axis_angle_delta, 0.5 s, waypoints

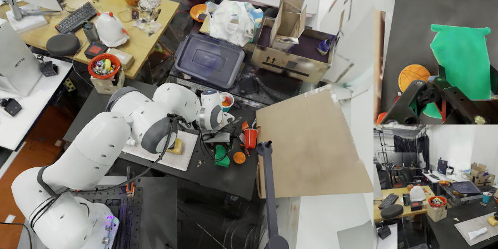R 323 -527 82, -50 -22 -84, 16 93 -33, 52. Camera -101 -346 1213, 46 -1 -89, -2 -100 0

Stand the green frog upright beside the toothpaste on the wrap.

position: 11.4 15.6 5.5; rotation: -0.60 -0.63 -0.48 33.8; gripper: 1.3
